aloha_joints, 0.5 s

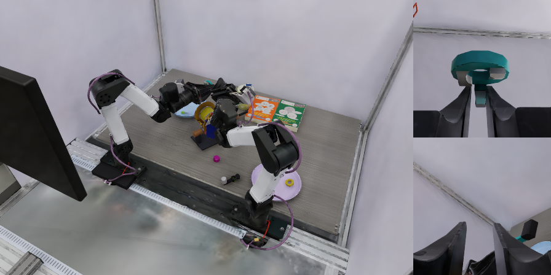R joints 59 79 40 66 46 35, 292 -20 354, 93 17 33, 37 -50 -78, 25. L joints -34 85 30 63 -10 -98, 353 61 269, 91 -40 15, -6 21 98, 10. Camera -623 -412 1006, 65 33 -69, 45 -89 0
[-0.594, 1.475, 0.528, 1.095, -0.182, -1.706, 0.11, 1.026, 1.375, 0.700, 1.159, 0.795, 0.616, 0.29]

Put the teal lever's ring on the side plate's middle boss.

[-0.594, 1.464, 0.533, 1.139, -0.191, -1.718, 0.00, 1.074, 1.429, 0.751, 0.937, 0.948, 1.008, 0.28]
